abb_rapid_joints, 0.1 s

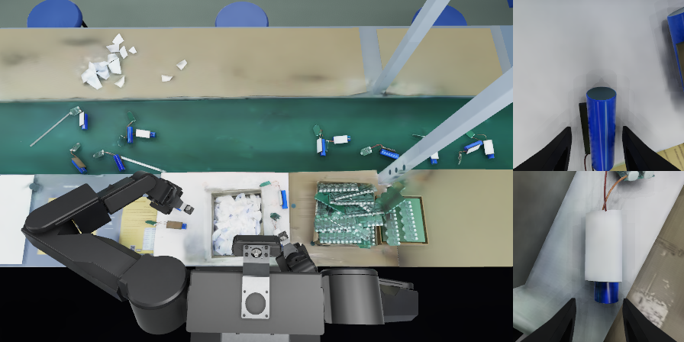R joints 6 37 80 -133 8 -54 73, 123 -97 32, 40 22 -89, 48 -88 0, 39. L joints 53 -62 -84 106 22 -62 -43, 280 308 31, -1 0 -100, -89 46 1, 42. Camera 53 -1 1164, 30 1 -95, 3 -100 0
T_ROB_R: MoveAbsJ [6.1,36.8,80.1,-133.3,7.8,-53.8,72.9], vmax, fine, tool0;
T_ROB_R: g_MoveTo 38.8;
T_ROB_L: MoveAbsJ [53.1,-61.9,-84.0,106.0,21.9,-62.0,-43.2], vmax, fine, tool0;
T_ROB_L: g_MoveTo 42.4;

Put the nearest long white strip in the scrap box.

T_ROB_R: MoveAbsJ [6.1,36.9,80.0,-133.6,8.0,-53.5,72.8], vmax, fine, tool0;
T_ROB_R: g_MoveTo 39.7;
T_ROB_L: MoveAbsJ [53.1,-61.9,-84.0,106.0,22.0,-62.0,-43.2], vmax, fine, tool0;
T_ROB_L: g_MoveTo 43.7;
